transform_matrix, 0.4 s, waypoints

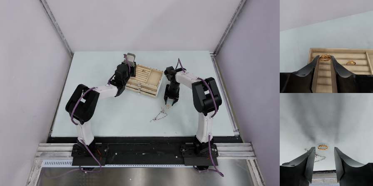R 298 -166 23, -6 3 -100, -24 -97 -1, 37. L 488 64 170, 93 -33 -14, -33 -94 0, 20. Camera -181 14 952, 51 1 -86, 0 -100 -1
right matrix: 0.968 -0.244 -0.056 0.298 -0.243 -0.970 0.028 -0.166 -0.061 -0.013 -0.998 0.023; gripper: 0.037
left matrix: 0.133 -0.334 0.933 0.488 -0.045 -0.942 -0.331 0.064 0.990 0.002 -0.141 0.170; gripper: 0.020

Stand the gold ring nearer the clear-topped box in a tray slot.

right matrix: 0.966 -0.253 -0.046 0.292 -0.252 -0.967 0.029 -0.162 -0.052 -0.016 -0.999 0.017; gripper: 0.038
left matrix: 0.166 -0.345 0.924 0.484 -0.058 -0.939 -0.340 0.065 0.984 0.003 -0.176 0.161; gripper: 0.009
